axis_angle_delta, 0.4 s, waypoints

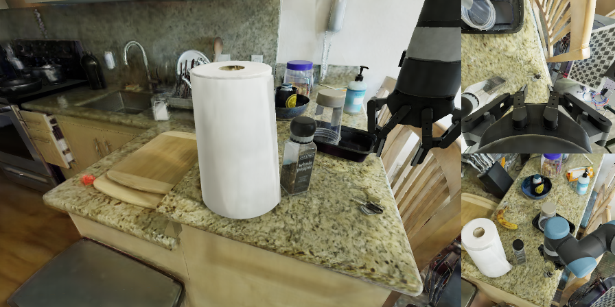R 325 199 143, -1 0 -100, -89 -46 1, 44. Camera 136 606 355, 78 -34 -52, -41 -91 -3

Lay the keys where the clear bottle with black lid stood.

position: 0.0 0.0 5.9; rotation: -0.20 -0.07 -0.98 0.7; gripper: 4.4
